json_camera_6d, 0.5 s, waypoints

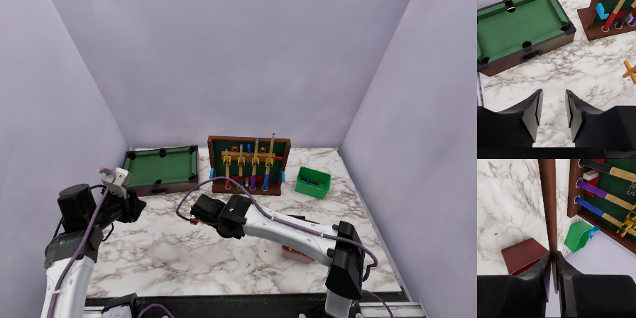R 22 183 725, 7 8 99, 6 -100 8, 10. L -319 135 688, 26 -34 91, 96 22 -19, 31. Camera 840, 1 -68 -73
{"right": {"position": [0.022, 0.183, 0.725], "rotation": [-0.996, -0.050, 0.077, 0.056, -0.996, 0.075], "gripper": 0.010}, "left": {"position": [-0.319, 0.135, 0.688], "rotation": [0.131, -0.917, -0.377, 0.957, 0.216, -0.193], "gripper": 0.031}}

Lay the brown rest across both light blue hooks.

{"right": {"position": [0.005, 0.100, 0.755], "rotation": [-0.999, -0.048, 0.003, 0.047, -0.987, -0.153], "gripper": 0.000}, "left": {"position": [-0.319, 0.135, 0.688], "rotation": [0.131, -0.917, -0.378, 0.957, 0.216, -0.192], "gripper": 0.032}}
